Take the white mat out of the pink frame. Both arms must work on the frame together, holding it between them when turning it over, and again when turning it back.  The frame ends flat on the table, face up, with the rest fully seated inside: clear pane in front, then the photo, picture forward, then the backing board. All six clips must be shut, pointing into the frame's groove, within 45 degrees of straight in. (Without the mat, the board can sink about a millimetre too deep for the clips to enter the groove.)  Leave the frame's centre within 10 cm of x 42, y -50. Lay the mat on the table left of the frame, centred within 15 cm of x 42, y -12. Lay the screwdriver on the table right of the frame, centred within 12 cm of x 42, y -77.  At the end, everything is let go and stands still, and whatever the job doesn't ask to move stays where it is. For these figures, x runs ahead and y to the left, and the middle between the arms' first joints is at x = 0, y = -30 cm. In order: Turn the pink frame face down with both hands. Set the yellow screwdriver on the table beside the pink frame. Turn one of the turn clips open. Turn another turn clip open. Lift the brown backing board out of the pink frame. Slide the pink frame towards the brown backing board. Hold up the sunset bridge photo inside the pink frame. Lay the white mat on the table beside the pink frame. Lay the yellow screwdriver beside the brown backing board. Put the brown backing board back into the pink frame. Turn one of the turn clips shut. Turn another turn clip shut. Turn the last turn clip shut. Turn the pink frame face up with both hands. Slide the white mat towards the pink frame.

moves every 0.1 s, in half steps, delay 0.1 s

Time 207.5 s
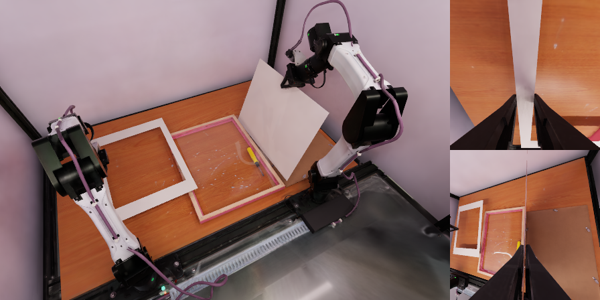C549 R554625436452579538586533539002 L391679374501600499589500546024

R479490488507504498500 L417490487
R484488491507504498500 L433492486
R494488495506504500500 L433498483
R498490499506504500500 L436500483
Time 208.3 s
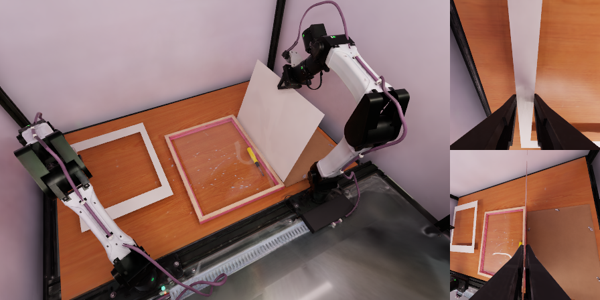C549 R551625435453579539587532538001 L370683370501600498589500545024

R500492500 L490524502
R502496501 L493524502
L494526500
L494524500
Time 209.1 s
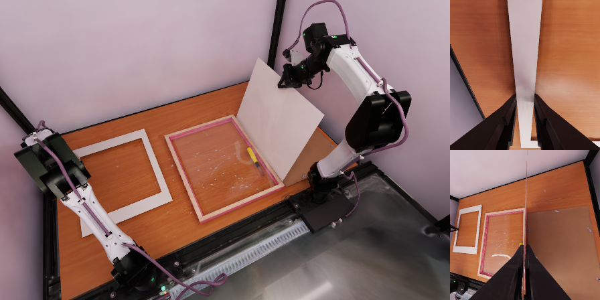C549 R551624435453578541587532538002 L369690370501600498590500544024

L494510500
L493506502
L493506502
L493506502
L493506502
L493506502
L493506502
L493506502
R506484505 L493506502502500501516
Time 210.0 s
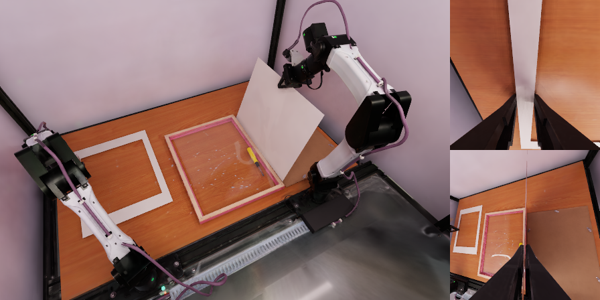C549 R551624435453578541587532538002 L369691370501600497590500544024

R515466510 L493506502502500501516
R515448510 L495506503503500500511
R512438507 L502506504
R501476496488496514500 L502482504
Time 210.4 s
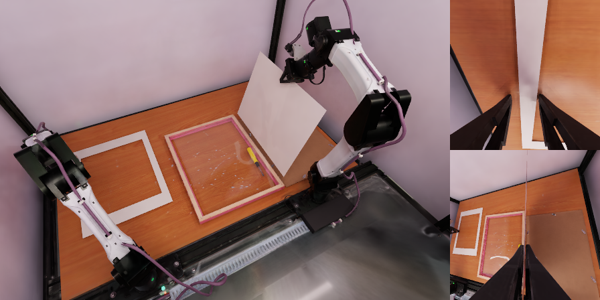C549 R553618437454577544587530538002 L368691369500600497590501544039

R493512486478494529500 L502460504
R489548483471494541500 L502438504
R479564482469494550500 L499416507
R467566483472492555500 L508418506
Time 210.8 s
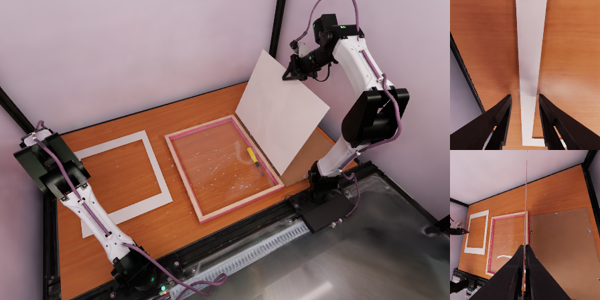C549 R554619436447575539584541535002 L368688370500600497590501544039

R461556488480494559500 L519424503
R457554490484496560500 L540440502
R454554490485498561500 L552442507
R461530493490498546500 L543442510507500501500
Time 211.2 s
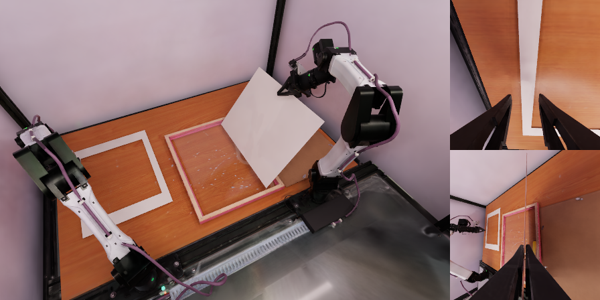C549 R551633434430566528571564529001 L369684369502600495590501544039

R464524496491498542500 L565446516507500501500
R466522497493500539500 L577454517509498502500
R464542490488500542500 L595460517509498502500
R471528491490498534500 L569460521512498505500
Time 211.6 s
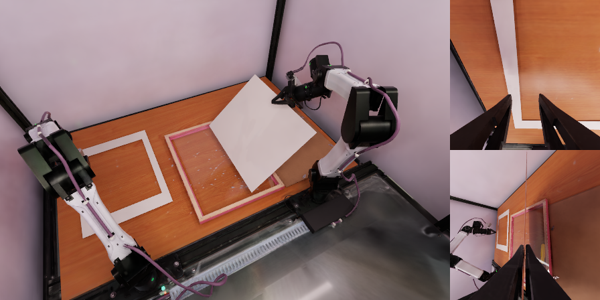C549 R547642432420555525560576524001 L379682369503600494591500542039

R468520494493498533500 L562458529515496507500
R463526495493498536500 L563462527515494507500
R456550484487498541500 L582466524513494506500
R462536486487496534500 L564464523512496505500
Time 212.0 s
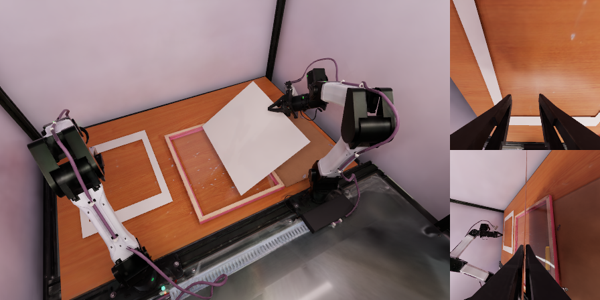C549 R544649431414545525550584520001 L390681371502600494591501542039

R460534492489496532500 L566462527513496506500
R455532494492496535500 L566464524515494504500
R449552483489496538500 L583468520513494503500
R461534488491496532500 L563466519513494503500
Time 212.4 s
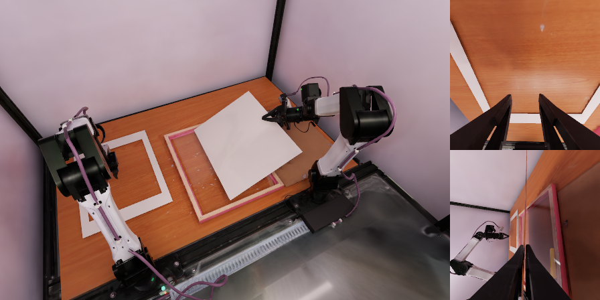C549 R539659428409535522539591513001 L401680372501600495591501541039

R461530493496496530500 L566466524513496503500
R461534496497498529500 L569468524513494503500
R455554486494496532500 L585472519512494502500
R465532489497496526500 L567470517512494502500
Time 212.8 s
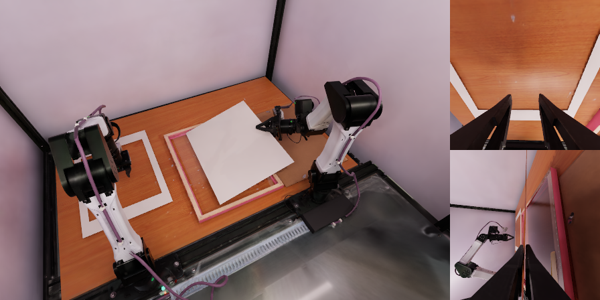C549 R533669426405525520527596508002 L412679374500600496591502540039

R478502498503498518500 L568468518513494503500
R489480504507500511499 L567470520513492503500
R493480502505500507500 L581472518512492502500
R496492499 L567472517512494502500
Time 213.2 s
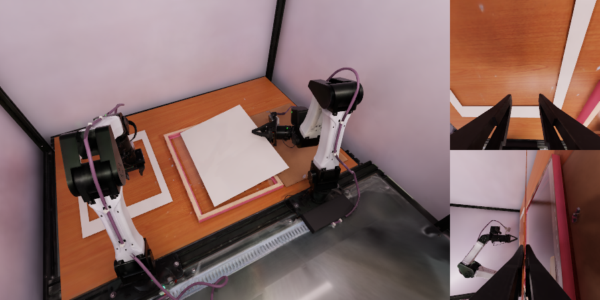C549 R530672426403517520519598508002 L423679376499600497592502540039

R497500495 L567472517512494502496
R497504495 L568470515512492502500
R498506493 L582470517512494502500
R498506496 L565472516512494502500
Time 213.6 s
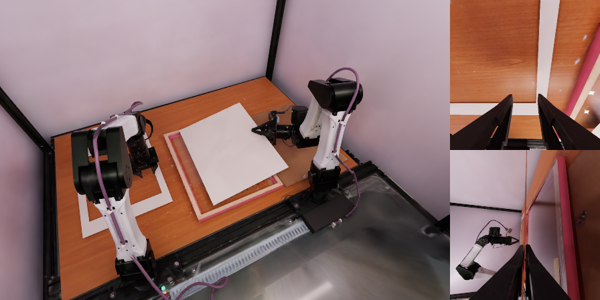C549 R530670426403515520517598509002 L434679378499600499592502540036

R500506497 L568474513509494502500
R500504497 L565474513509492502500
L571474515510492503500
L562474516510494503500
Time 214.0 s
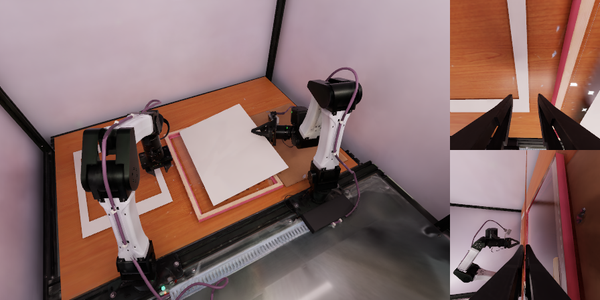C549 R529671425403516519517598508001 L446678379498600499592502539036

L550484521510494501500
L533492525510492501500
L528496529510492501500
L527502530509494502500
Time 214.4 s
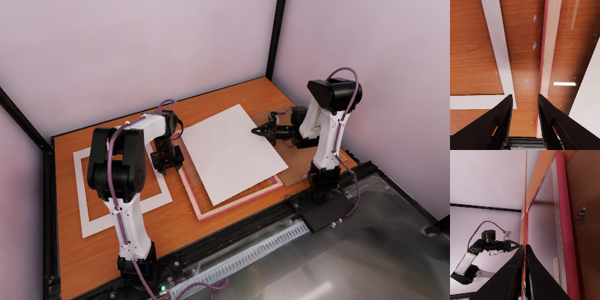C549 R529671425403516519518598508001 L454679379498600501592502539036

L528502529507496501500
L524498528509496502500
L519494527509496502500
L518492525509496502500
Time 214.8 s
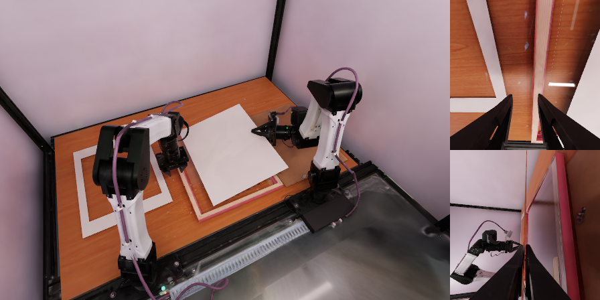C549 R529671425403516519518598507001 L457681381497600500592502540036

L518494525507498501500
L518494525507498501500
L512492523507498501500
L509488521507498501500
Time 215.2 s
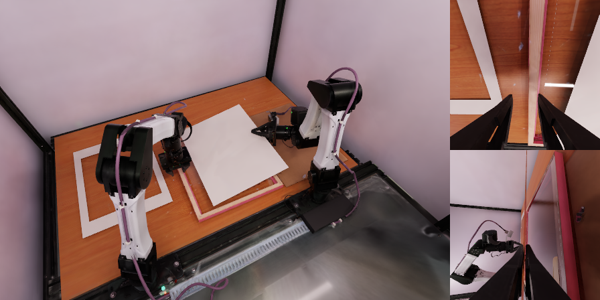C549 R529671425403516519518598507001 L459683382497600501592502540036

L507484519507498501500
L506484518507498501500
L506484518507498501500
L504486517507498501500
L504488514506498502500
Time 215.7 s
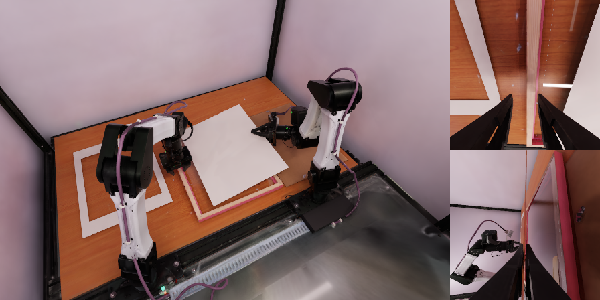C549 R529671425403516519518598507001 L460683383497600502591502541036

L502492510
L502494504
hold
hold
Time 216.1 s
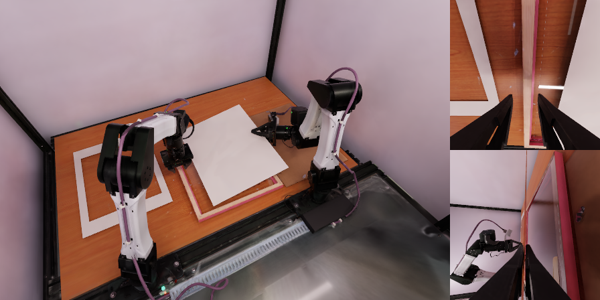C549 R529671425403516519518598507001 L460681385496600504591502541036

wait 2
R496516499
R491534498
R493534499
R496522502
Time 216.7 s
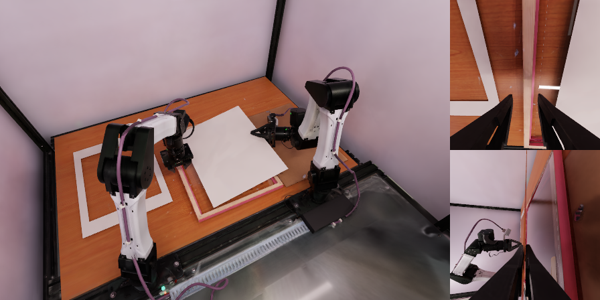C549 R529674424403516518518598506001 L460681385496600504591502541036

R507500511508502499517
R513500513505502497517
R517502514507502495532
R518500515508502494519
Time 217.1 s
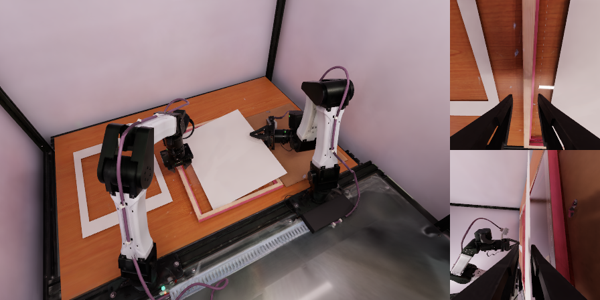C549 R529676424403517517518598505020 L460681385496600504591502541036

R519498518511502493529
R516498518511500493518
R513498519511500493529
R511498517509500492519
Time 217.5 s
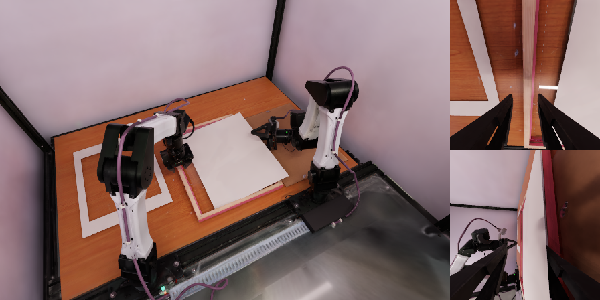C549 R531677424404520518522597506055 L460681385496600504591502541036

R510496516509500492529
R511508517505504491519
R538512529502506491512
R567520541498508490500
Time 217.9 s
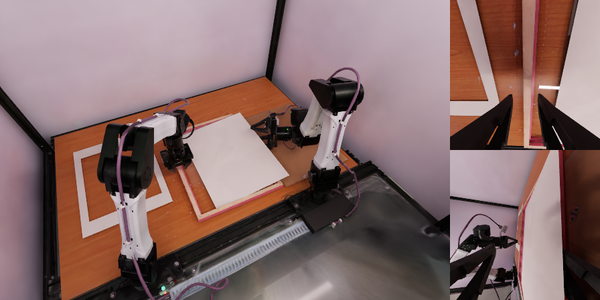C549 R531675424403520516522597512086 L460681385496600504591502541036

R583494551501506490500
R581466547503498490500
R560428525503488481500
R549408507498482475500
